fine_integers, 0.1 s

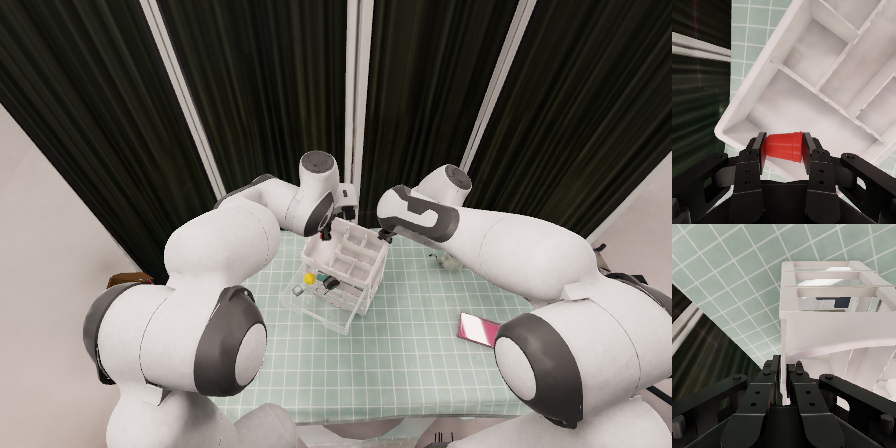R 561 -82 248, 22 37 -90, -88 48 -1, 5. L 576 86 253, 19 -2 -98, -97 -12 -19, 32. Camera -45 71 1073, 62 -2 -79, -3 -100 0
56111,-8155,24816,-13987,23528,3014,517,57611,8610,25252,-22601,19993,-2431,3184

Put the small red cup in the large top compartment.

55924,-8264,24421,-13786,23770,3043,0,58001,7341,22400,-22378,20341,-2530,0
